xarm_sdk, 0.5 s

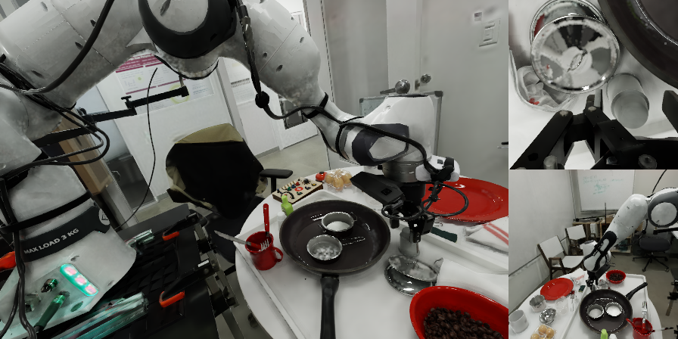R 666 -179 73, -3 0 -100, 30 95 -1, 60. Camera 228 -453 506, 31 88 -35, 87 -41 -26
arm.set_servo_cartesian([666.0, -179.3, 72.9, -179.6, -1.8, 162.4])
arm.set_gripper_position(576)

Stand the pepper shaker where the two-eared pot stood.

arm.set_servo_cartesian([676.6, -182.4, 53.9, -179.8, 0.0, 162.4])
arm.set_gripper_position(577)
